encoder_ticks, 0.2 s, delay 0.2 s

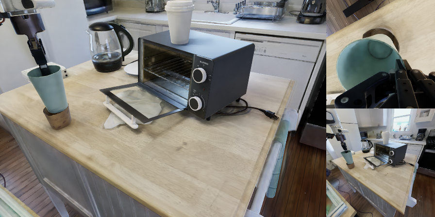R joints 3 -23 13 -158 0 131 45, 341 78 167, -5 -10 -99, 49 86 -11, 4. Camera 20 -559 406, 70 47 -54, 53 -85 -4
2088,1783,2192,247,2044,3541,2561,4

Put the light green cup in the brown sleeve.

2064,1854,2190,207,2019,3648,2569,0
